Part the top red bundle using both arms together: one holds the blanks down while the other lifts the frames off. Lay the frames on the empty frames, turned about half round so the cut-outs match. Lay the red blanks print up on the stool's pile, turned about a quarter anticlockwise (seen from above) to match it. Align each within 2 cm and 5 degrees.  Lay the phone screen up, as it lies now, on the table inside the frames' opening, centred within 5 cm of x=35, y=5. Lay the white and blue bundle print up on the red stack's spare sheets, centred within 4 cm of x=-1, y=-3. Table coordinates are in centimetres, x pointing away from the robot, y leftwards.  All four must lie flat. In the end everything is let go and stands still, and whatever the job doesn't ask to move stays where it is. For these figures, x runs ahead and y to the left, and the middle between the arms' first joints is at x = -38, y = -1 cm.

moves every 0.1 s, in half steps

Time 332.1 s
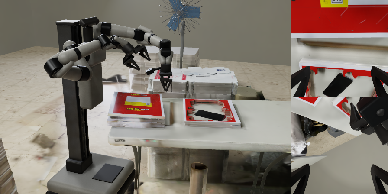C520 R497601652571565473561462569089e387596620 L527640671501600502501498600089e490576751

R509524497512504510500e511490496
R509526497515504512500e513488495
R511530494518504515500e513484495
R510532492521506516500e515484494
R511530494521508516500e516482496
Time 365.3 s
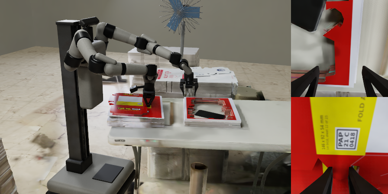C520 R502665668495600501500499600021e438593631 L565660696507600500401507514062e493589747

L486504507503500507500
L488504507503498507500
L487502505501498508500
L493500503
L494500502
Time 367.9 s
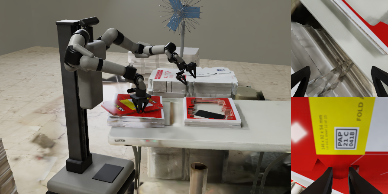C520 R490665643495600501584503554021e411580622 L574651739552584485431531435089e487608793

R475498479498526501490 L519490574497478486500e479506536
R473498478498528501490 L524484581496476484500e480500537
R482498485499518503490 L522484558499482485500
R481498490499516503490 L521488556501484485500
R479498489499522503490 L520490559496484484500
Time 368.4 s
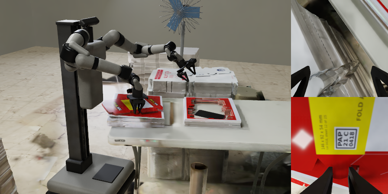C520 R485665640495600501593504538021e407578622 L578648752560579488443532424089e482610800

R474498486498526501490 L524486583497478482500
R480498486498518501490 L517492562501482487500
R479498489499518503490 L509498554498484488500
R478498491499522503490 L511494564494482483500
R472498489498526501490 L514492591495478481500e467544525
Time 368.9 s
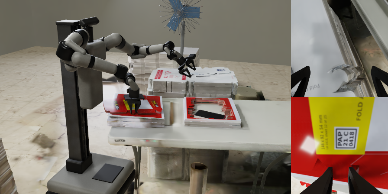C520 R481664639495600502598504520021e402575623 L582644768570571492458532415089e477614806

R481498488498518501490 L508502561500486487500e478544508
R479498491499518503490 L502512551497488493500
R478496493499522503490 L497512550487488494500
R472498493496528501490 L503504576486482490500
R480498492496518501490 L502508551493488494500
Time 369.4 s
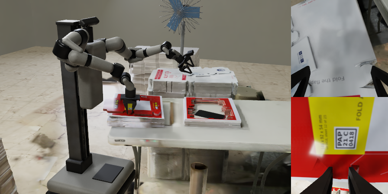C520 R476664638495600501600505502021e398573624 L583643783577564497472529409089e471622809

R480498492498518501490 L499514549493488498500e486536492
R477498496499522503490 L502506563488484496500e486540490
R473498497499526503490 L503506576486480497500
R482498496499518503490 L499516543489488500500
R480498497498518501490 L502512544489488500500
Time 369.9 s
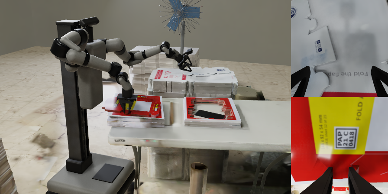C520 R472664638495600501599505485021e396572624 L583643798578563501484522404089e468628808

R476498498498524501490 L505504558487486499500
R474496499498526501490 L504504580487480499500
R484498497499516503490 L502506546491488499500e500514489
R484498502501516502490 L502510544491492499500e499514492
R480498503498524501490 L503510559489490498500
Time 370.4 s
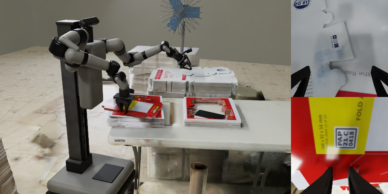C520 R469664638495600501595505470021e394571625 L584644809578562502492513401089e468630807

R476496505498528501490 L503504582490484495500
R484498502498516501490 L502504551495490498500
R484498504499516503490 L501506549495492498500
R481498505499522503490 L502504563493492494500
R478498508498526501490 L502502585491488493500
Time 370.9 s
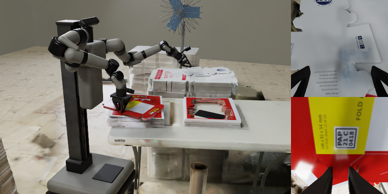C520 R465663640495600501588505452021e393571625 L585645824580560505502505400089e467629808

R484498504500516500490 L501504553496492495500
R486498503500516500490e503488507 L502506551496494495500
R486498507498524501490e507488506 L504502563495496491500
R484496508497526503490 L500506585493492492500
R491498505498516501490 L501500555498494494500
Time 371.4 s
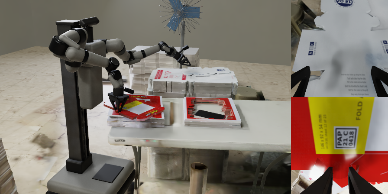C520 R461663642495600500577504437021e394570625 L585646840582556505507498400089e467626810

R492498507500516500490 L502502551496496495500
R489498510500522500490 L505496560495498491500
R486498514498526501490 L500502581495494491500
R490498508499516503490 L501504549499496496500
R490498512501522502490e511496502 L502500516
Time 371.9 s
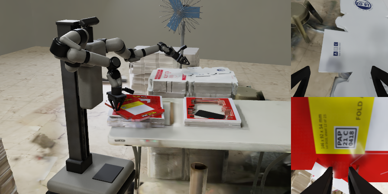C520 R458663645495600501564504423021e396572624 L585648854584553506511493401089e469622811

R486498520498534501490e515498501 L506494500
R486496525496538501490 L503496501
R488498524496538501490
R496498523497540499490
R499500526497540499490
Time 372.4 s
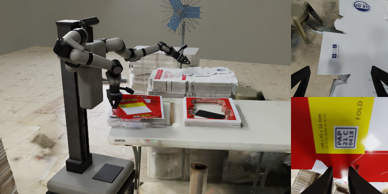C520 R454663652494600501535503407020e400571625 L586647854585553506511493401089e469621811

R503498514499524498514
R507494502497508499513e513466523
R508496499499502498511
R504500500
hold
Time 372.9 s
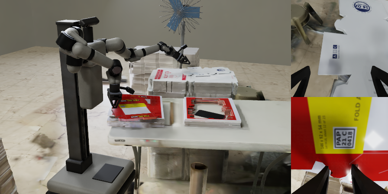C520 R455662653494600500529501404032e402565629 L586647854585553506511493401089e469621811

hold
hold
hold
hold
R496484500
